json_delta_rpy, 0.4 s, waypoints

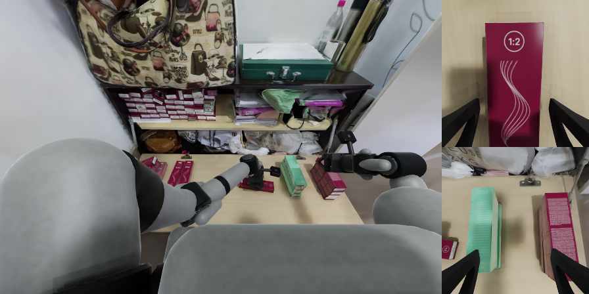R 446 -365 239, 65 0 -76, 0 -100 -1, 69. L 472 -126 34, -7 -31 -95, -99 17 2, 68. Base. Camera 65 61 718, 70 0 -72, 0 -100 0

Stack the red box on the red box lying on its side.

{"right": {"position": {"x": -0.5, "y": 2.0, "z": -0.7}, "rotation": {"roll": 0.1, "pitch": 0.4, "yaw": 1.0}, "grip": 0.78}, "left": {"position": {"x": 0.5, "y": -3.9, "z": 5.2}, "rotation": {"roll": -0.3, "pitch": -0.6, "yaw": 0.3}, "grip": 0.77}}
